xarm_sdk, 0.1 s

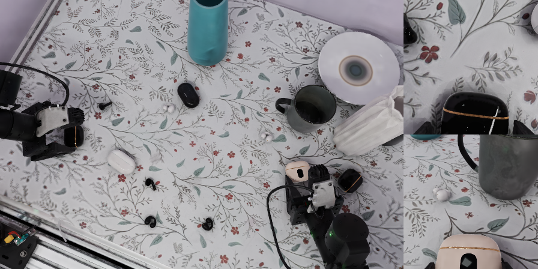R 367 -178 25, 75 51 -43, 56 -83 0, 54. L 262 347 19, 26 -43 -87, -83 -56 3, 69. Camera 185 -14 757, 25 10 -96, 37 -93 0
right.set_servo_cartesian([367.2, -177.8, 25.2, 180.0, -64.3, 34.2])
right.set_gripper_position(491)
left.set_servo_cartesian([261.8, 347.2, 19.1, 178.1, -29.9, -55.1])
left.set_gripper_position(629)

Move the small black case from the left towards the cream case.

right.set_servo_cartesian([367.2, -177.9, 15.7, 179.2, -63.9, 34.9])
right.set_gripper_position(689)
left.set_servo_cartesian([266.2, 347.7, 18.4, 180.0, -29.8, -56.1])
left.set_gripper_position(640)
